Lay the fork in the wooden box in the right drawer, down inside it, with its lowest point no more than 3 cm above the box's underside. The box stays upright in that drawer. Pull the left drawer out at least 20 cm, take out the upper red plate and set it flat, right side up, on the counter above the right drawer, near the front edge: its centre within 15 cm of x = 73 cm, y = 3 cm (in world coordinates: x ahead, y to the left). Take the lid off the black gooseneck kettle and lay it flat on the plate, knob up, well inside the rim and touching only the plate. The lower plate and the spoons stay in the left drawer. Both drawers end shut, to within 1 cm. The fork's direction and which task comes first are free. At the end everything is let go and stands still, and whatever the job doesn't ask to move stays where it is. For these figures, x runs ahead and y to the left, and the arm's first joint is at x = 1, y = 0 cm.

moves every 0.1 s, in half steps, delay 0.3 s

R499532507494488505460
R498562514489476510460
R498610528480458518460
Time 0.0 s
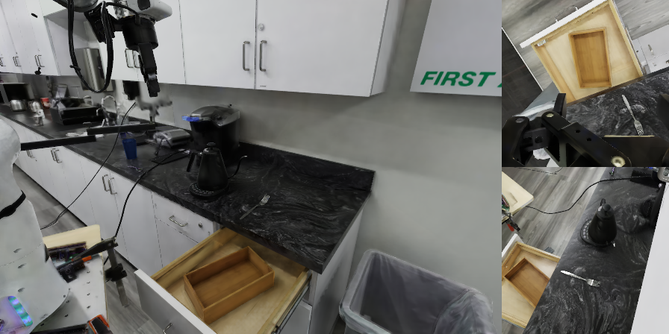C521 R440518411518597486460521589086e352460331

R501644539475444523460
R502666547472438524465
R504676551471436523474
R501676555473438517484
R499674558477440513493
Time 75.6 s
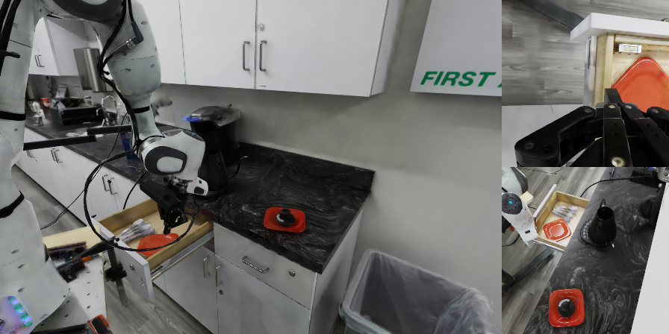C521 R425628421469594488420481556000e419466377

R395530483461500487500
R422560475472502491500
R454582462483504497500
R475590456488506499500
R489592463497506499500
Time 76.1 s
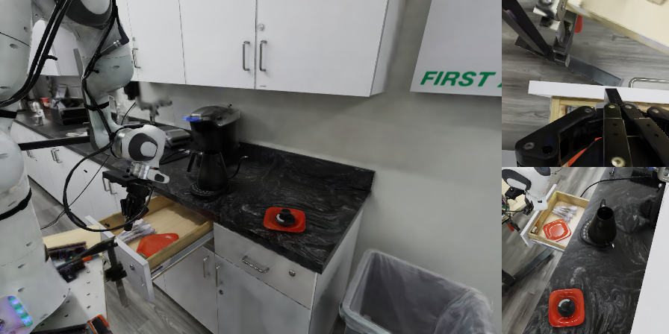C521 R396628419478588458416505554000e408468388

R493592466
R497566479504504498500
R500542491504504498500
R505520502505504497500
R511508508505504497500
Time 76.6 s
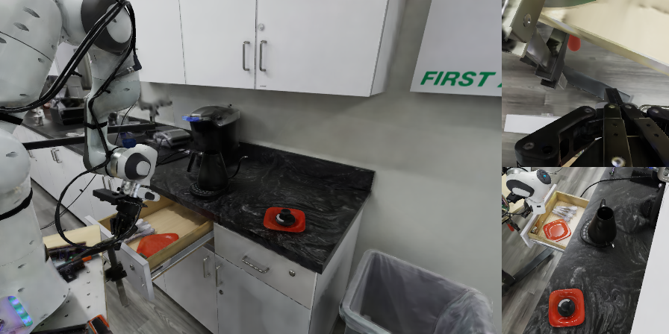C521 R391642411477585452416508554000e411476397

R511506510506504495500
R510504507505504496500
R508504503505504496500
R504502500
hold
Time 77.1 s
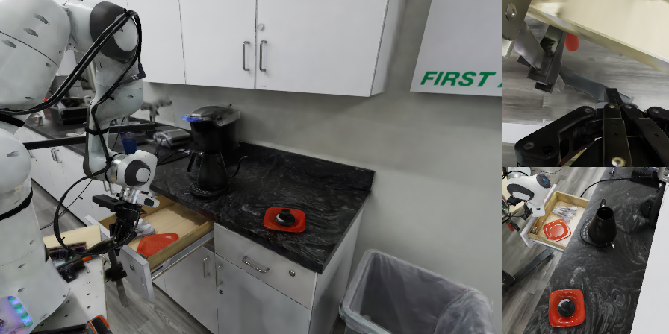C521 R391644411477585453417508555000e412479400

R499498494
R497498495
R498496496
hold
hold
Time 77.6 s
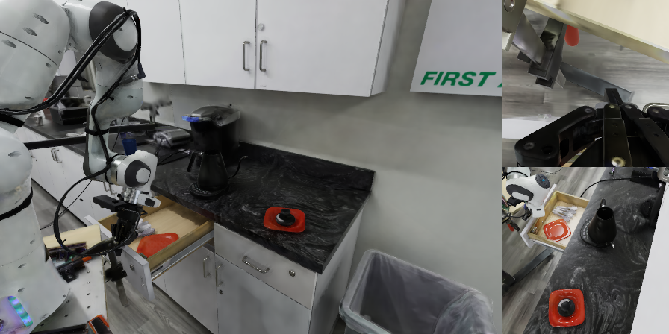C521 R392645411478586454417508556000e412479400

hold
R510498511
R517502523
R524504533
R529508539
R535508547493484490500
R542510556485470478500
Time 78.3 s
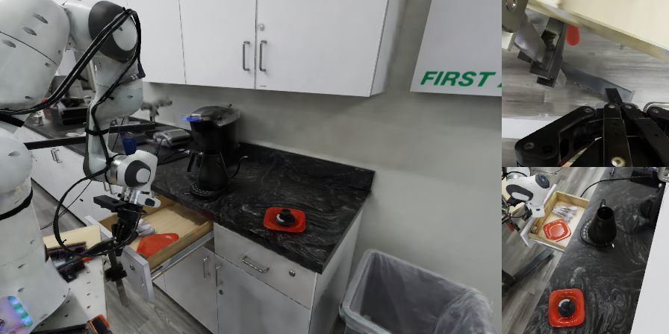C521 R393645413478587455418508557000e411479401

R556514577480454463500
R567518597480446452500
R576522610479442446500
R579526617480440443500
R586528623485442441500
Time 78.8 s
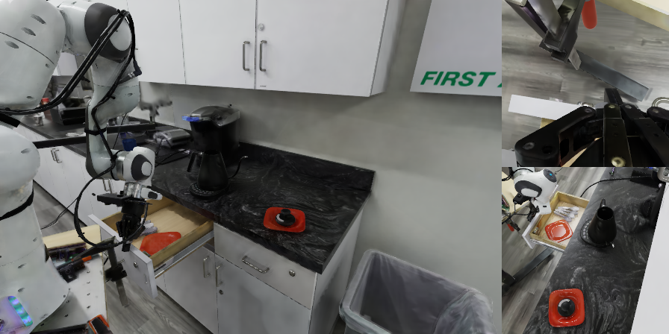C521 R399644418499585447411524539000e403482405

R589532624491442438500
R594536626510448440500
R594538626526452442500
R590540621545458450500
R587540614557464458500
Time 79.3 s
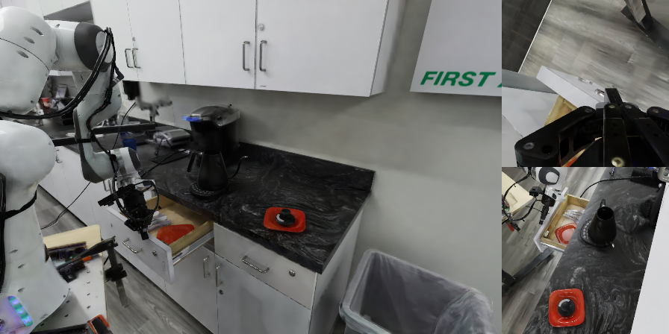C521 R411644435549572450419558504000e385489413

R581540606565466465500
R578536596567468469500
R576532586567470469500
R575526580566470467500
R575522584545478474500e467578524
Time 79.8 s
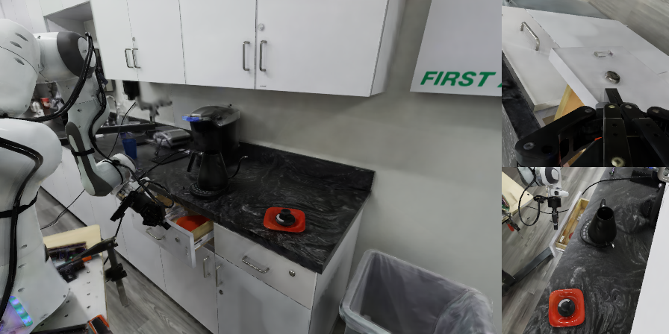C521 R425646455576564490438577513000e371497416

R578520591525486484500e505570529
R569518585511494490500
R566514580504496494500
R557512570500496496500
R551512562498494496500
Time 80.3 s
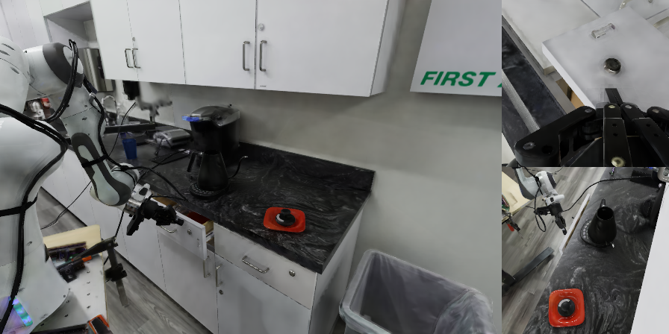C521 R435648466584553516445578529000e364504418

R542514547496494495500
R531514534494494496500
R525516526494494496500
R520516519494494496500
R519516517494494496500
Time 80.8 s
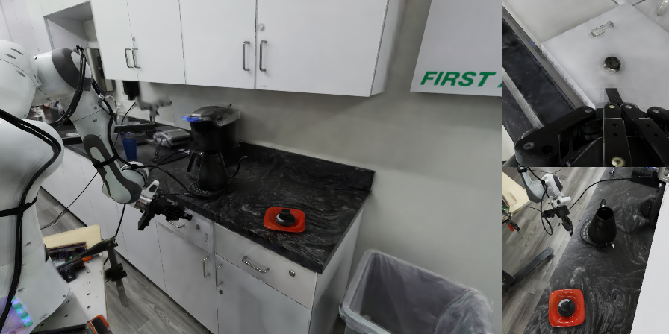C521 R440648474584552517446577532000e367507420

R519516517494494496500
R519514517494494496500
R518512514495496498500
R513508509
R506504504
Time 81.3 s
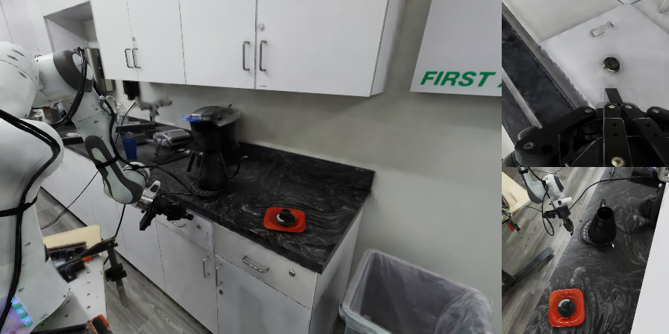C521 R441649475584551517446579530000e367509420

hold
R502498504
R502496504
R502496504
R482484480
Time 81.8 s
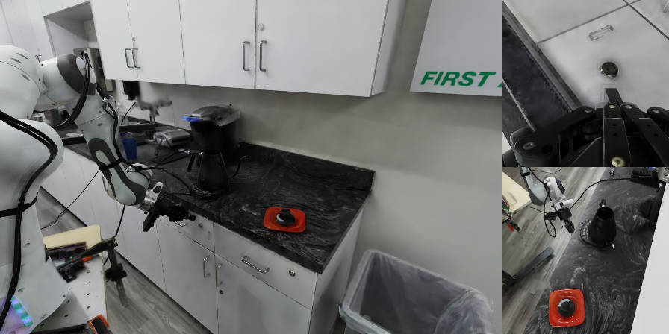C521 R443650476584551517446579528000e368509420

R464472455
R445450429
R426428402
R424396399504502500540
R432368402504504498540
R451356415504504498540
R467354425504506498540
R480390434502506499540e524384429
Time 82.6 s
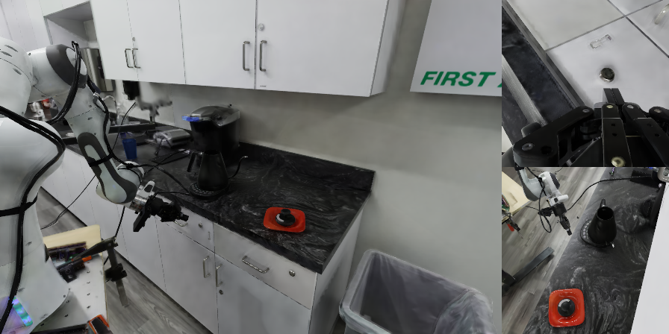C521 R434643468584552519445580526012e365501416

R486426442500504500540e524416447
R489456448498504501540
R489474452497504499539
R489482457497502499531
R488484461499502498522
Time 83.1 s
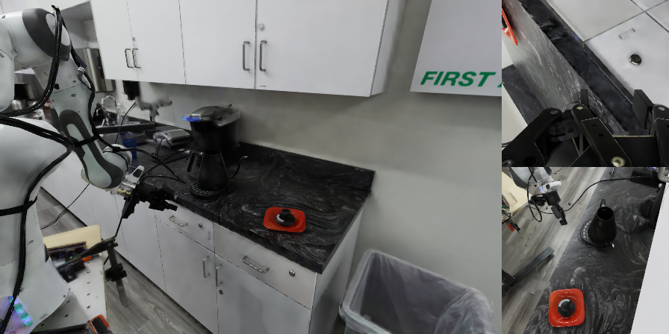C521 R432627465584551519445579529057e365486408

R488484466499502498512
R493486477
R498490486
R501496493
hold
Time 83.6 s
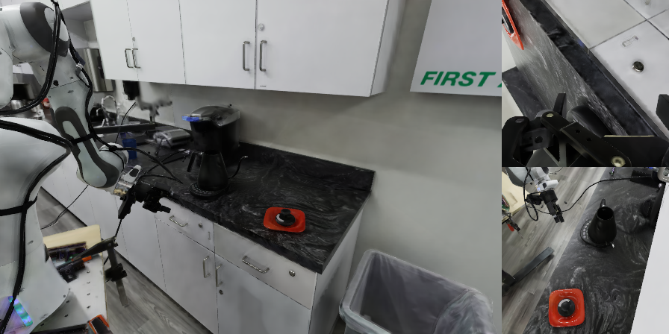C521 R430625460584551518446580528088e366483406

R501504502
R502506504
R502506504
R502506504
R502506504
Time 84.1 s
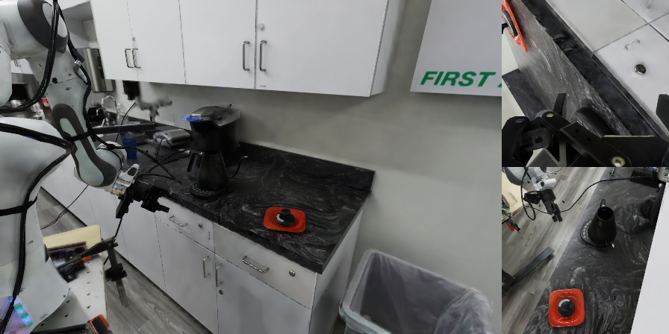C521 R430624459584551518446579528088e366481405

R502506504
R502506504
R502504504
R500504504
R501502506
R500502504
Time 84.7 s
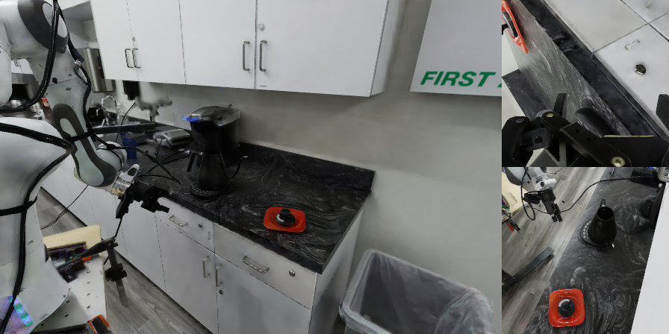C521 R430624459584551517446579529088e366482405

hold
hold
hold
hold
hold
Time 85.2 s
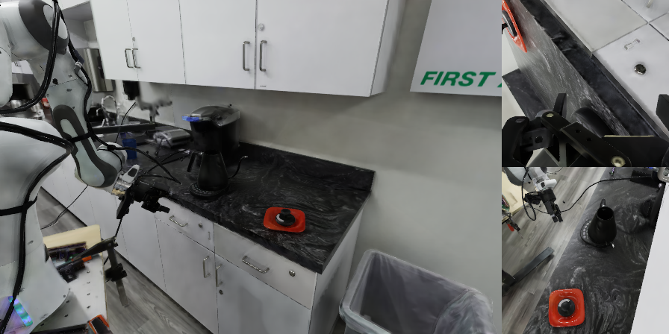C521 R430625459584551518446579529088e366482405

hold
hold
hold
hold
hold
